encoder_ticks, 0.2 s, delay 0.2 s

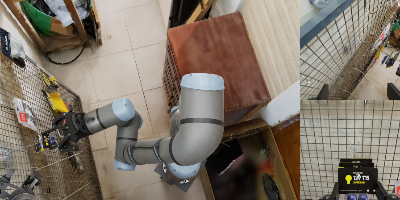R joints -59 -89 -147 35 110 -8, 436 -18 457, 57 74 -34, 79 -61 -1, 58. L joints -77 -54 -111 -77 83 12, 374 143 613, 48 -2 -88, -2 -100 1, 87. Camera 42 -67 1764, 14 -20 -97, -83 -56 0
1374,1036,375,2441,3303,1961,58,1176,1432,786,1173,2987,2182,87

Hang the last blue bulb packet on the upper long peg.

1375,1036,374,2445,3300,1959,69,1176,1432,786,1173,2987,2182,87
